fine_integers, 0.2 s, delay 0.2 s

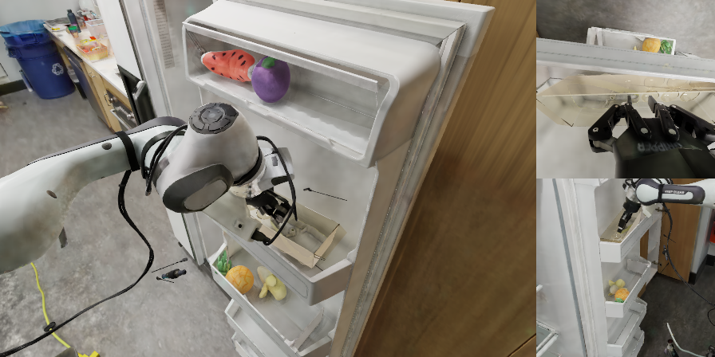R 745 -34 375, 35 8 -93, -19 98 1, 41. Camera 438 -421 915, 47 60 -65, 77 -64 -3
74528,-3378,37508,-2610,27612,662,4138

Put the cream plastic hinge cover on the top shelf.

74922,-4121,36465,-2330,27867,433,4151
